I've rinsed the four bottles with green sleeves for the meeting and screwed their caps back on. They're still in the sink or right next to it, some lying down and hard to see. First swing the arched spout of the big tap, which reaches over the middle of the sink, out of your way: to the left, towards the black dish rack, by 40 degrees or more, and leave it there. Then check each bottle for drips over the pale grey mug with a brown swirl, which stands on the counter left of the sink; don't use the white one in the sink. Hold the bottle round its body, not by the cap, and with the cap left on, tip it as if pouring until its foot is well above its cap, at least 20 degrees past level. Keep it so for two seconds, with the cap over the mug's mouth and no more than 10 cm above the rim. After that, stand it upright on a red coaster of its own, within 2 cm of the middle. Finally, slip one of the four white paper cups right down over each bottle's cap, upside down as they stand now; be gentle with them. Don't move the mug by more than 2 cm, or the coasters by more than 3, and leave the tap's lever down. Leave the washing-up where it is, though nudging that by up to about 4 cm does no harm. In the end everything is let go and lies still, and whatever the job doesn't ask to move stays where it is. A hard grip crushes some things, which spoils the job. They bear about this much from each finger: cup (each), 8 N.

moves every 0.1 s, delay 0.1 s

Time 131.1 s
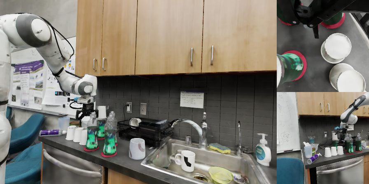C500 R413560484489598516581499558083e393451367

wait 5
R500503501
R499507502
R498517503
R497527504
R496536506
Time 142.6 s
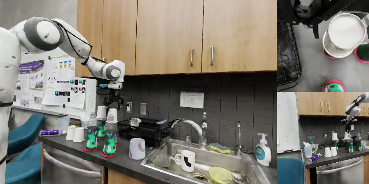C500 R458535484488598517577498564083e405453371

R503455488
R492461491500498502500
R480470495502496502500
R467489500503494503500
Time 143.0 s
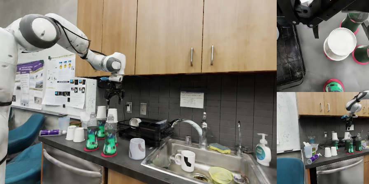C500 R459523483489598518577497564083e403452369

R456503504504493504500
R451515504504493504500
R452522504504494503500
R454526503504494503500
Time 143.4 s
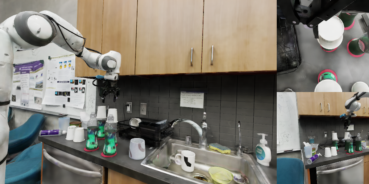C500 R448522486487597520574497567083e400451367

R456527502504495503500
R458528500504496504500
R459528499504496504500
R460529497504496504500
